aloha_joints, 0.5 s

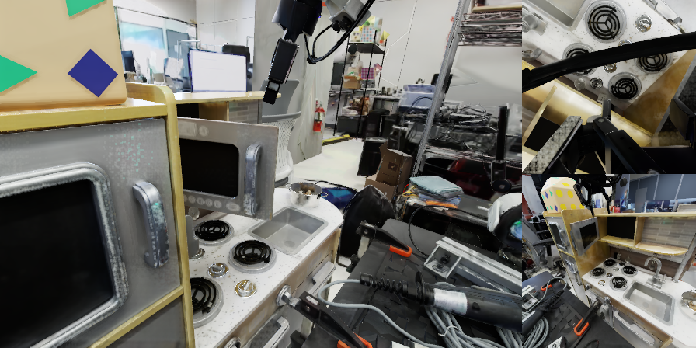R joints 27 -9 -27 -137 1 146 -39, 545 9 439, 27 8 -96, -59 80 -10, 58. Camera 231 401 473, 60 -71 -36, -75 -66 4
[0.478, -0.158, -0.478, -2.399, 0.016, 2.546, -0.672, 0.68]

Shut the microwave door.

[0.501, -0.245, -0.369, -2.471, -0.038, 2.510, -0.546, 0.68]
